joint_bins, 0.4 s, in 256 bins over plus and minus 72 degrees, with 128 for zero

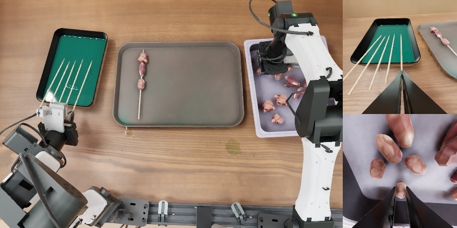R joints 10 143 122 -69 -4 85, 473 -160 24, -1 7 -100, -97 -24 -1, 20. L joints 57 86 21 14 46 43, 253 416 57, 84 -4 -53, -4 -100 0, 3. Camera 32 53 880, 29 7 -95, 11 -99 -4

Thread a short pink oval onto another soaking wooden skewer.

129 126 140 115 130 96 35 129 114 130 124 140 123 0
